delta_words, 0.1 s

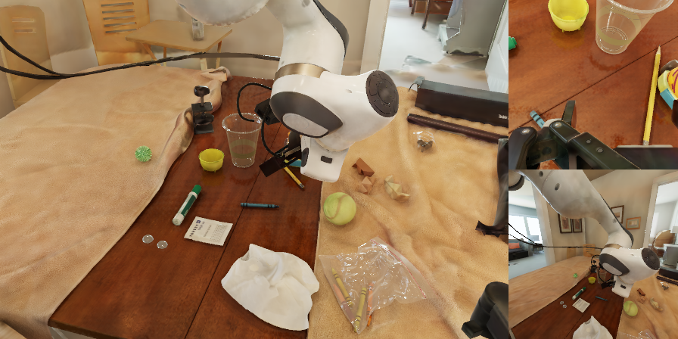R 53 511 755, -38 72 58, 75 -13 65, 88. Camera 595, 0 58 82, 100 0 0

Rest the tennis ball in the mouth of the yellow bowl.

R right 27 up 2 near 19 tipnear 7 ccw 9 tipright 9 open 1
